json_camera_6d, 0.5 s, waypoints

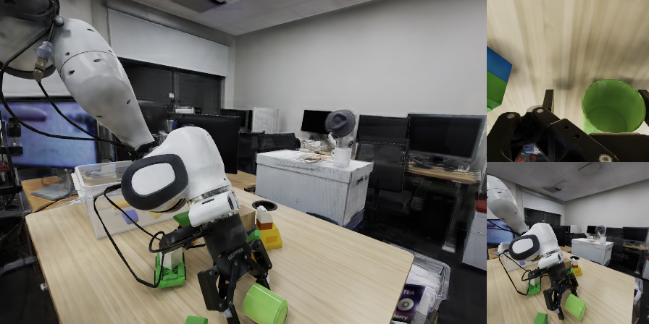R 17 257 400, 36 92 -16, 65 -13 75, 82. Camera 356, 5 -97 -23
{"arm": {"position": [0.017, 0.257, 0.400], "rotation": [-0.664, 0.377, 0.646, 0.654, -0.126, 0.746], "gripper": 0.082}}

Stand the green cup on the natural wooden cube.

{"arm": {"position": [0.035, 0.247, 0.403], "rotation": [-0.650, 0.406, 0.642, 0.648, -0.144, 0.747], "gripper": 0.082}}
